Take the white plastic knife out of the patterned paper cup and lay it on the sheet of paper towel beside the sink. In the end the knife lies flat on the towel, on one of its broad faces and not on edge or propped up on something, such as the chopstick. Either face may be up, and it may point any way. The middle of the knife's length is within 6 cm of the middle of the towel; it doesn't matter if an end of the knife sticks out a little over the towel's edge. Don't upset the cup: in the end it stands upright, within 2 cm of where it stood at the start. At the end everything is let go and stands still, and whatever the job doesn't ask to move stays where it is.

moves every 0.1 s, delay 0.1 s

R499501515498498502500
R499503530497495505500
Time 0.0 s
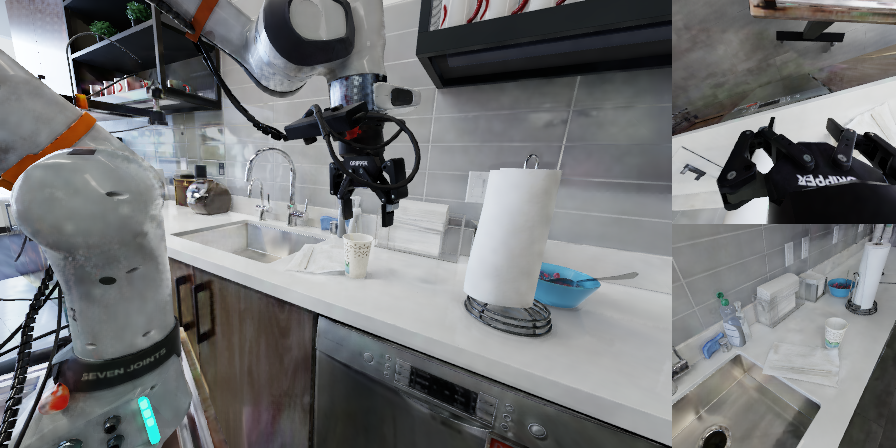C513 R514526360515599504435506576088e396442308

R499504541496494506500
R500503549495493508500
R502502551494494509500
R503501550494494509500
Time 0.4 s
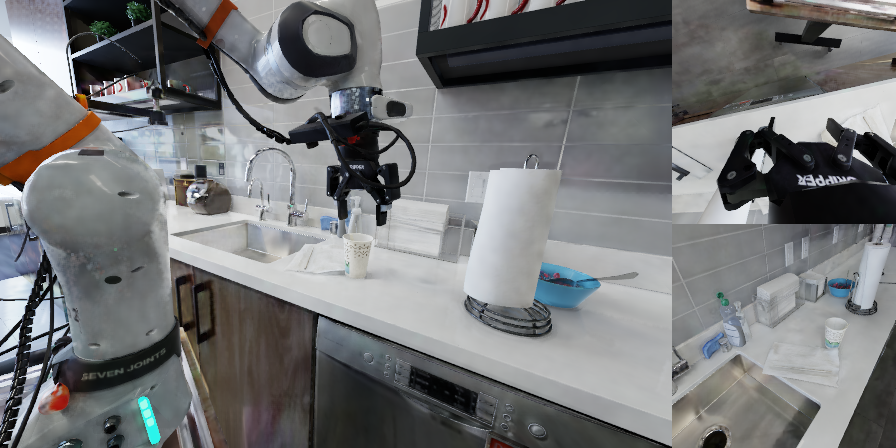C513 R512528370511599502430506571088e403438310

R503501550493494510500
R502501551493494510500
R502500550493494510500
R502501551493494509500
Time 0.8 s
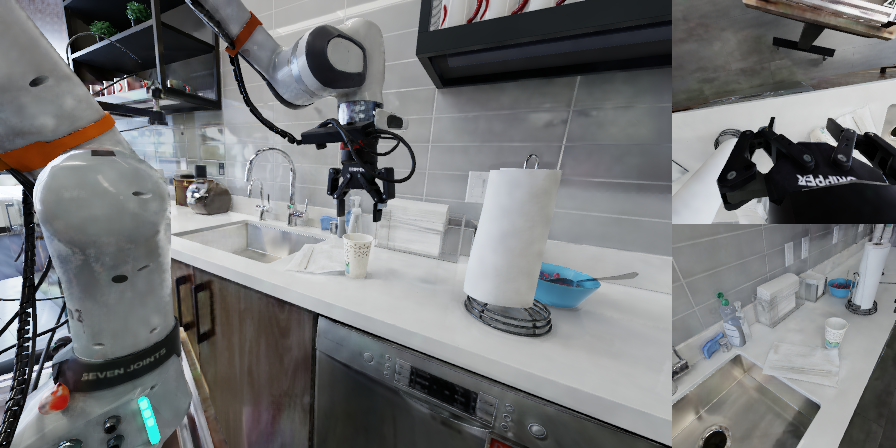C513 R512530384504600497424505565088e414433318

R502501552493494509500
R502501551493495509500
R502501552493495509500
R502501551492495509500
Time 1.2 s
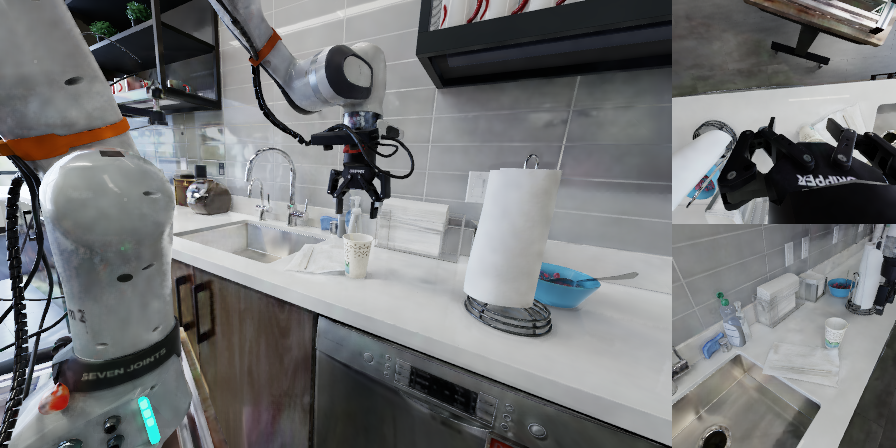C513 R511531398498600491419504559088e426431328

R502500549493495508500
R502499538494496507500
R502499533495497506500
R502498528496498505500
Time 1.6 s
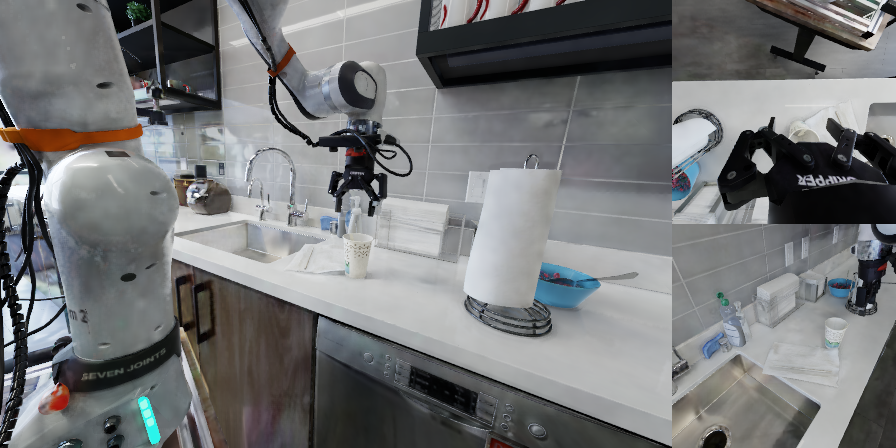C513 R511532410493599484415503553088e435431338

R501497526496499505500
R500497524496499505500
R499497521497499504500
R500497519497500504500
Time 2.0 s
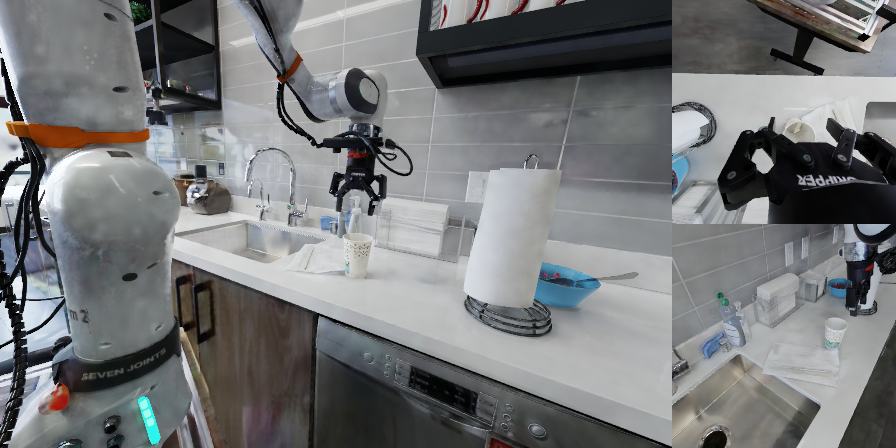C513 R512533416491598481414502550088e440432344

R499497516498500503500
R499496515498500503500
R499496514498500503500
R498496513498500503500
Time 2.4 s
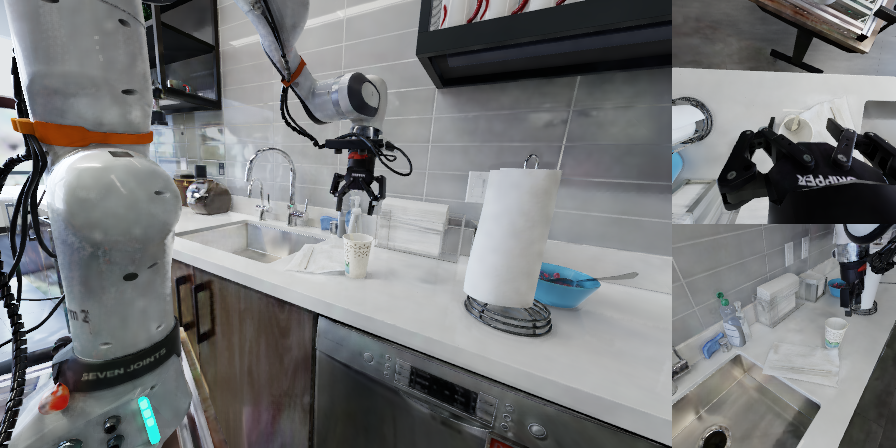C513 R512533420490597479413502549088e442433347

R499496511498501503500
R499496508499501503500
R499496506
R498496505
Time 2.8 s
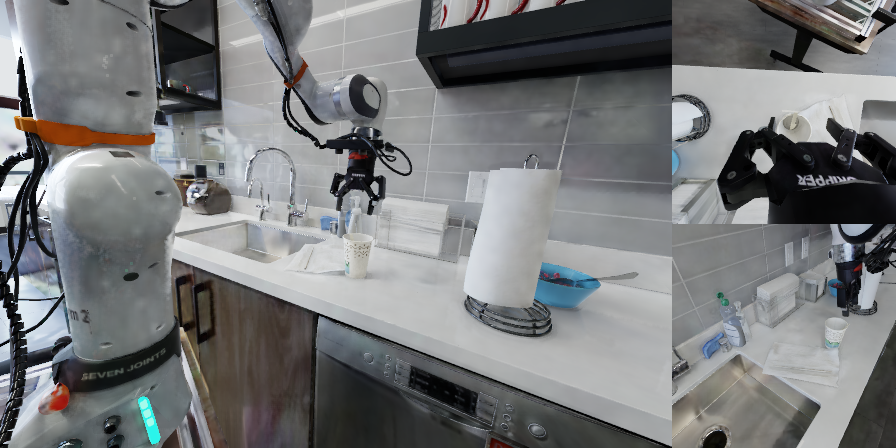C513 R512533422489597478412501548088e444433350

R498495504
R498495504
R499496503
R500498503
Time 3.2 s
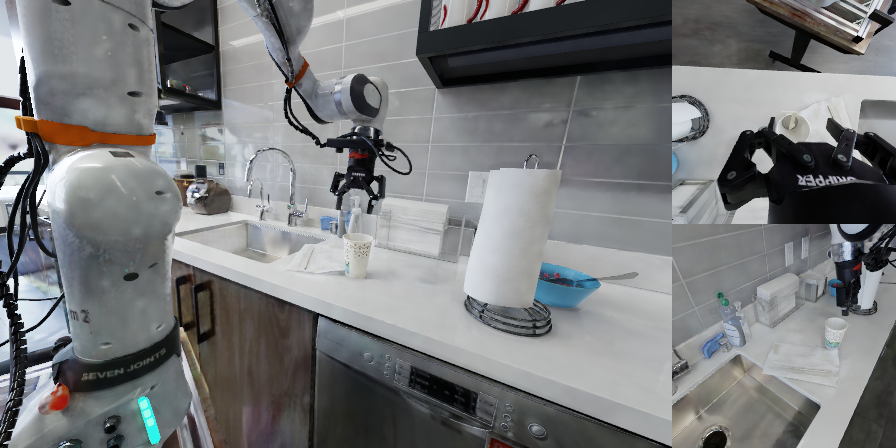C513 R512533423488597478413500548088e444434350

R500500501
hold
hold
hold
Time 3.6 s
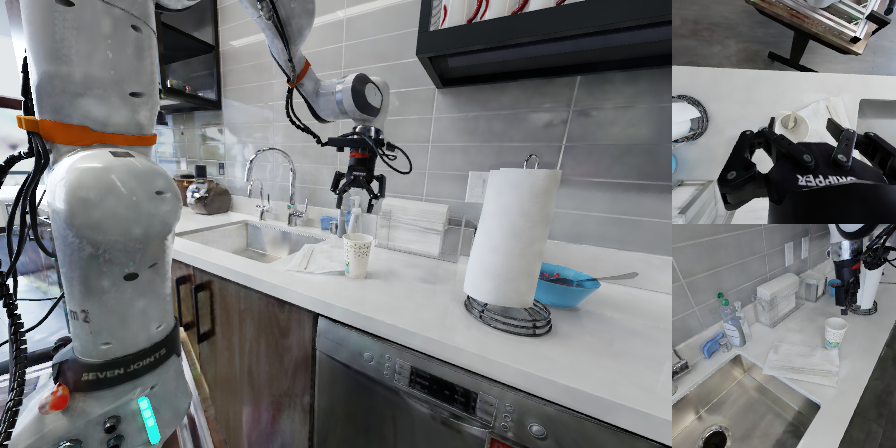C513 R512532423487597478413499549088e445434351

hold
hold
R501510498499496498460
R502519497498492497460
R502520497498492497460
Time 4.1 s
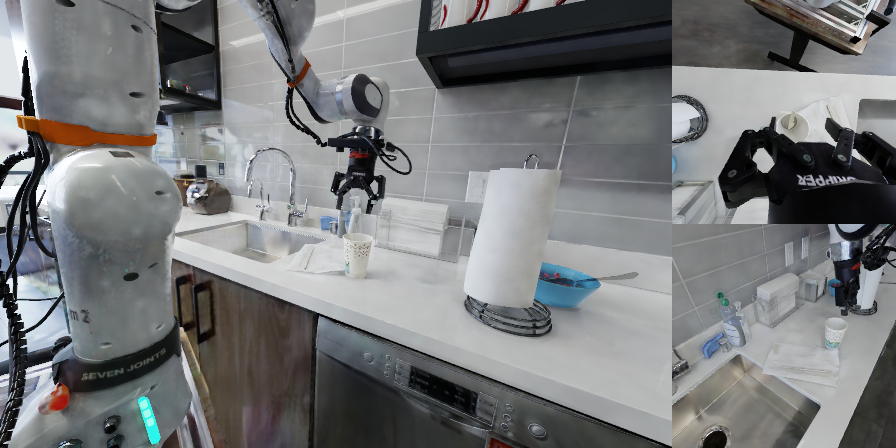C513 R511533423487596477413499549080e445434351

R504524495499491496460
R506524494500491495466
R507521493500492495475
R506519492500493496485
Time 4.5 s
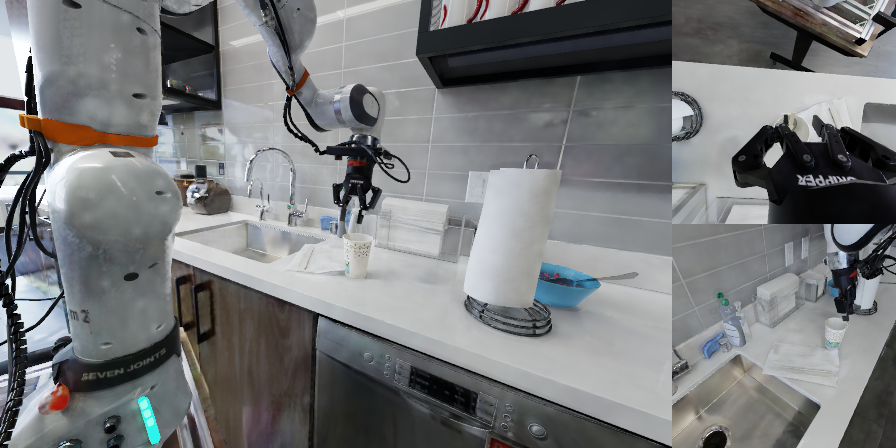C513 R511538423488596475411500545042e446434352

R505516493500494496494
R505515493501495496500
R505514493501495496500
R505514493501495496500
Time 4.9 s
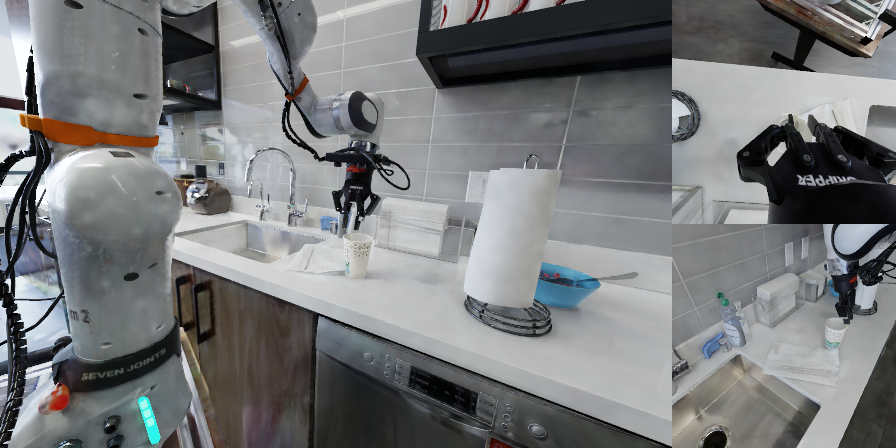C513 R511542423489596475410501544031e446435353

R505514493501495497500
R505512493500495497500
R506509494500495497500
R506507495501495497500
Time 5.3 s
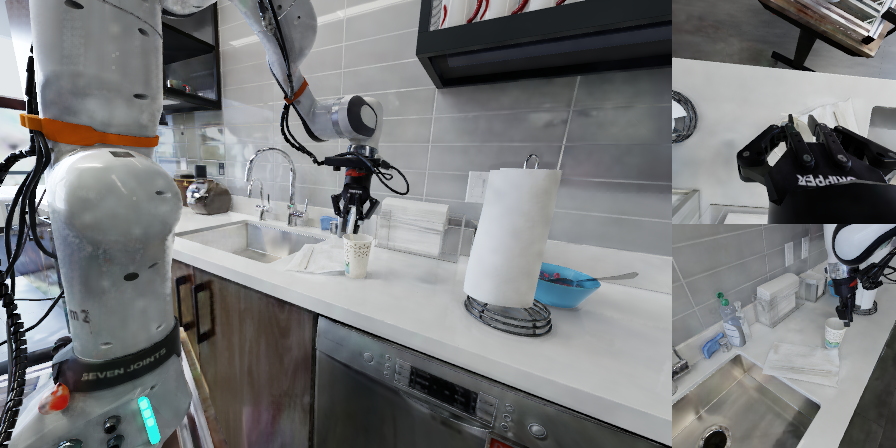C513 R510544422489596474410501544031e446435353

R507506495501495496500
R507505495501495496500
R506505495501496496468
R504504495501496497468
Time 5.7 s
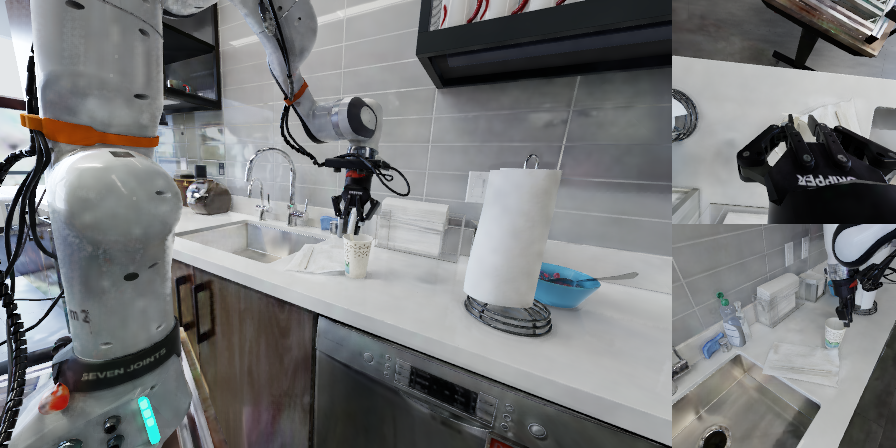C513 R511545422490596474409502542030e447435353

R502501495501498498472
R500498496500499499481
R500496497500500500491
R499497498500500500491
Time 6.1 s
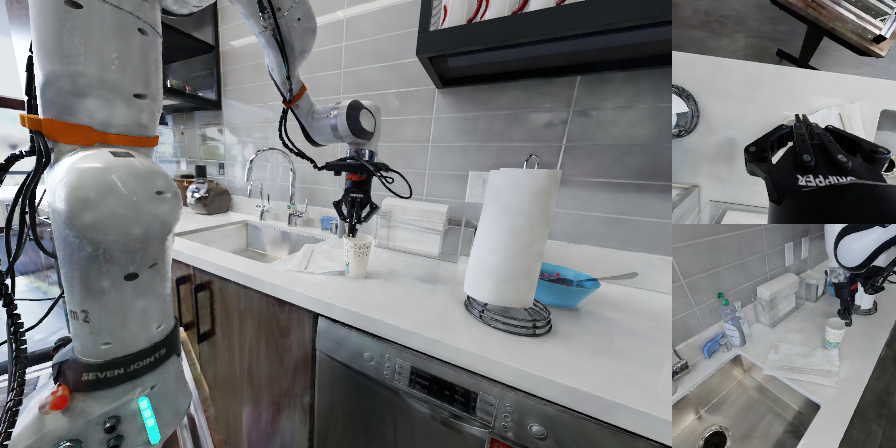C513 R512547421493596475408504540008e446435353

R499498499500500500491
hold
hold
hold
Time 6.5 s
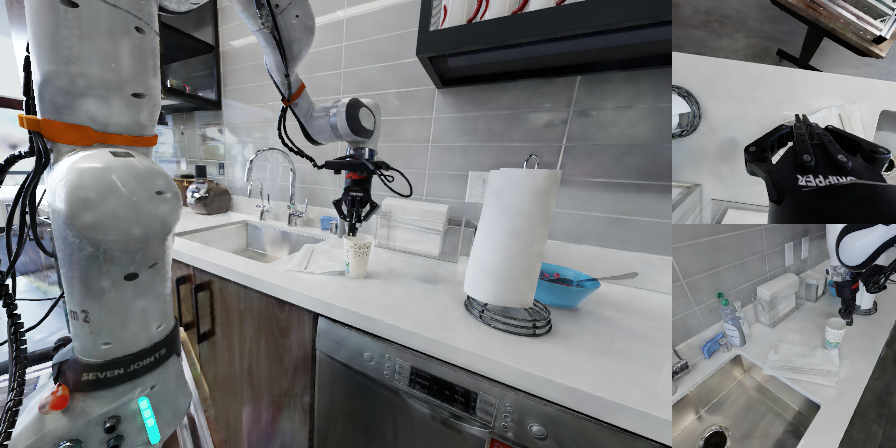C513 R512546421493597475408504540008e446434352

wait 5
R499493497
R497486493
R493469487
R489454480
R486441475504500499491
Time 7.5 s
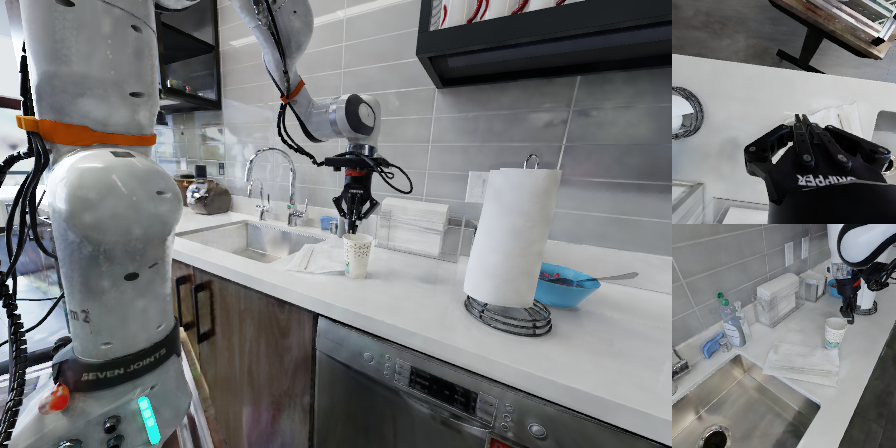C513 R511542419493596475409504540008e444433350

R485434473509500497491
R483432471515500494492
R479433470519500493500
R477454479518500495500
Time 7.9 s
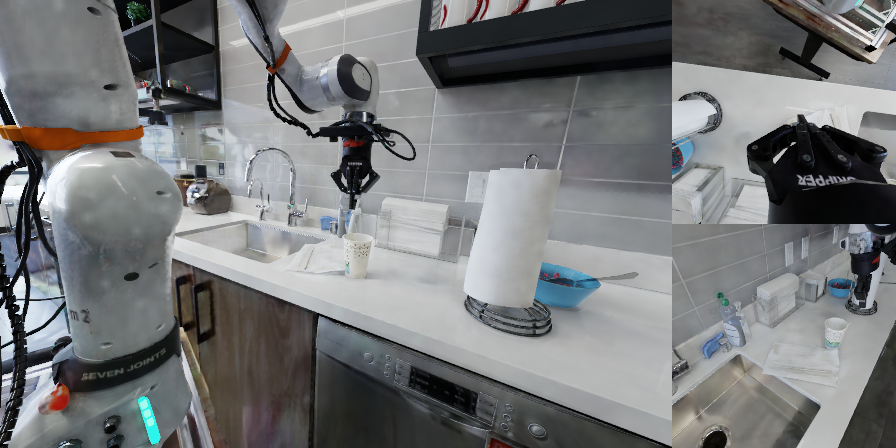C513 R510524413498598482409506540000e434431338

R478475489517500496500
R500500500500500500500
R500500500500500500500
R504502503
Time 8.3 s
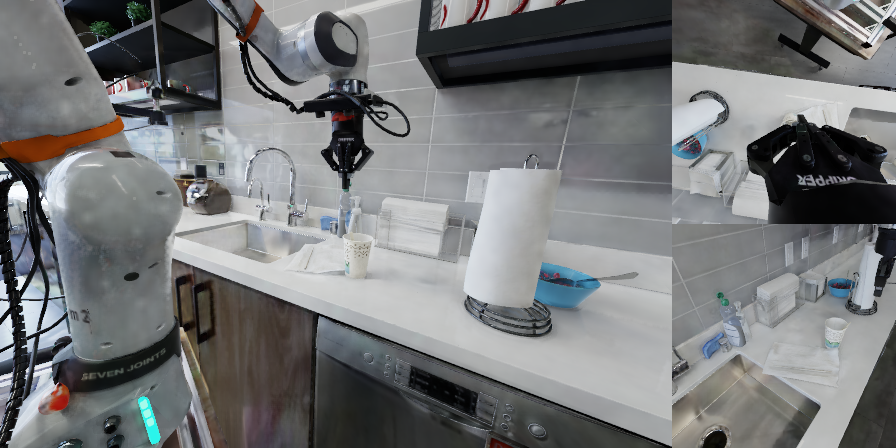C513 R506514408503600493409506541000e422431325

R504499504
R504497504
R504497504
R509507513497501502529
